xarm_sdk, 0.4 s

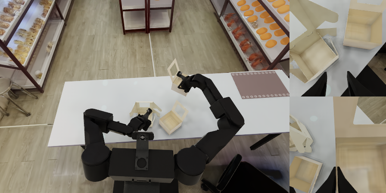R 562 -225 279, 29 51 -81, 87 -49 0, 2. L 344 -10 170, 49 -38 -78, -62 -78 -2, 33. Camera -176 -31 1240, 56 4 -83, 4 -100 -2
right.set_servo_cartesian([561.9, -224.7, 278.7, 179.7, -35.8, 60.7])
right.set_gripper_position(20)
left.set_servo_cartesian([344.3, -10.4, 170.2, -178.7, -38.4, -39.3])
left.set_gripper_position(282)

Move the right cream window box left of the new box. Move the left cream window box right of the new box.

right.set_servo_cartesian([564.5, -175.4, 305.3, 180.0, -36.2, 62.4])
right.set_gripper_position(14)
left.set_servo_cartesian([342.6, 42.8, 175.7, -179.0, -39.1, -36.2])
left.set_gripper_position(287)
